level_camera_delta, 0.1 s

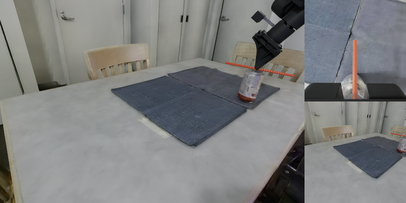R 397 168 621, -46 83 31, 56 0 83, 6. Camera 310, 2 47 88, 100 -4 0

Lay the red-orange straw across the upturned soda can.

R498498498499499500494
